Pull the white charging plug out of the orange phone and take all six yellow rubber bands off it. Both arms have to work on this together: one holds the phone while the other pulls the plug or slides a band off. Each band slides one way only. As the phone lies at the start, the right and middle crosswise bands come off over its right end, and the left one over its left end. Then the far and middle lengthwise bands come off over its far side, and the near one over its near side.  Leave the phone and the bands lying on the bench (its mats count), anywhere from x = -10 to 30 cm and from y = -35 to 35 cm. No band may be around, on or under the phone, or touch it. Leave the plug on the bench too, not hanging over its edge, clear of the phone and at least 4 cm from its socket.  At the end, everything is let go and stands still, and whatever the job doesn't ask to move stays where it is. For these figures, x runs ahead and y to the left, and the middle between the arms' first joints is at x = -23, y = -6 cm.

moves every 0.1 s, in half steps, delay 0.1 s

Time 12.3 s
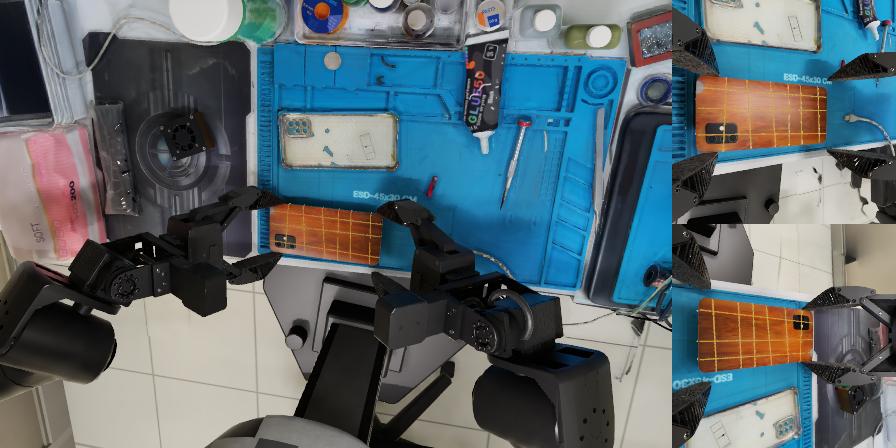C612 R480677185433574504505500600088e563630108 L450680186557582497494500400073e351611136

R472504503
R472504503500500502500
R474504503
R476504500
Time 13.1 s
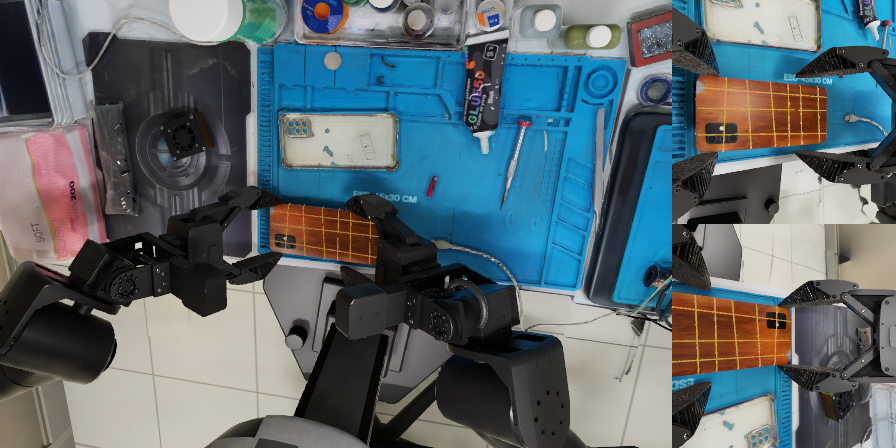C612 R468678186431572504505499600088e557634111 L450680186557582497494500400073e351611136

R472504503
R476504502498500502500
R476508502
R478516502
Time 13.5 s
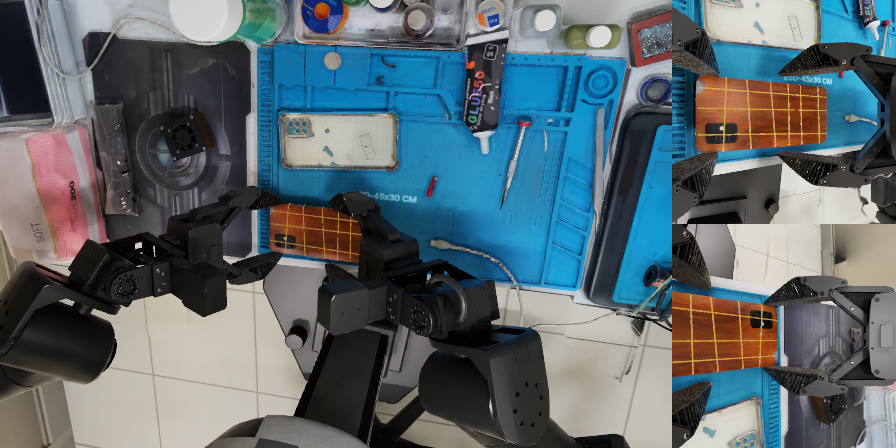C612 R463679186430571504505500600088e553635113 L450680186557582497494500400073e351611136

R486512499
R496506499500500500495
R500502502502500500495
R500502500500500500495
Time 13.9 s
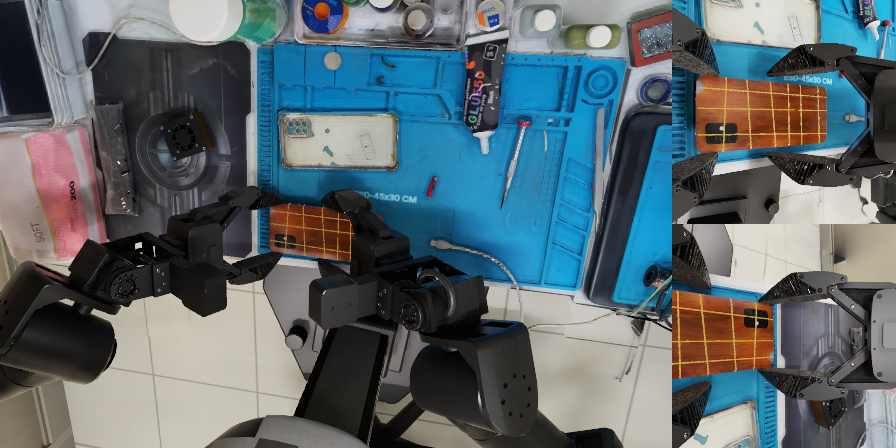C612 R461680186430571504505499600086e552636113 L450680186557582497494500400073e351611136

R500502500500500500495
R500502500500500500495
R500500498500500500495
R500500498500500500495
